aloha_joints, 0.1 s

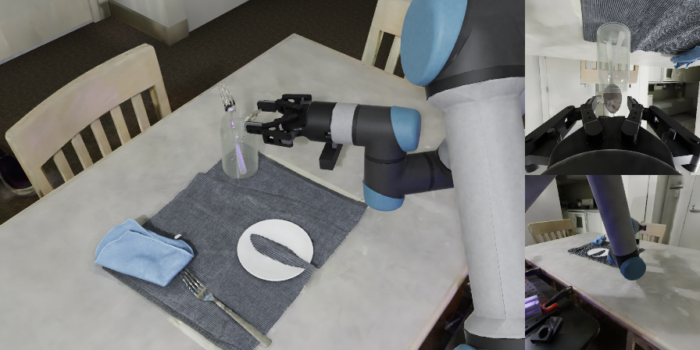R joints -220 -41 113 -233 -33 164, 680 -121 154, 93 32 -17, -33 94 0, 61. Camera 161 497 803, 45 -54 -71, -77 -63 0
[-3.835, -0.713, 1.974, -4.067, -0.570, 2.857, 0.72]

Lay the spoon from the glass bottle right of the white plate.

[-3.832, -0.711, 1.974, -4.070, -0.572, 2.858, 0.25]
